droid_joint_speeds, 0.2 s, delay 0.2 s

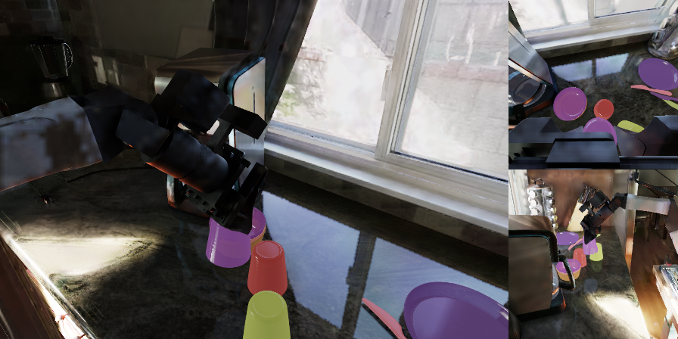R joints -10 117 123 -50 0 0, 513 -92 163, 70 -12 -71, -18 -98 0, 60. Camera 217 -389 480, 67 57 -47, 65 -76 0

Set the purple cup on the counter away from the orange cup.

[0.05, -0.29, -1.10, 0.81, -0.01, 0.02, 0.27]
